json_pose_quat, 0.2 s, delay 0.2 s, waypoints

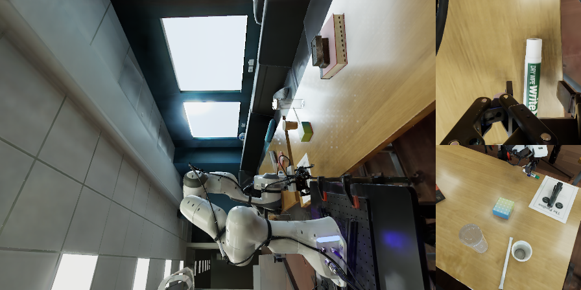R 187 376 20, -2 0 -100, -98 -20 2, 57. Camera 207 -832 514, 16 99 4, 0 4 -100
{"arm": {"position": [0.187, 0.376, 0.020], "rotation": [0.005, 0.773, -0.634, -0.008], "gripper": 0.057}}

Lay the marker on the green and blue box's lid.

{"arm": {"position": [0.191, 0.377, 0.016], "rotation": [0.004, 0.770, -0.638, 0.000], "gripper": 0.056}}
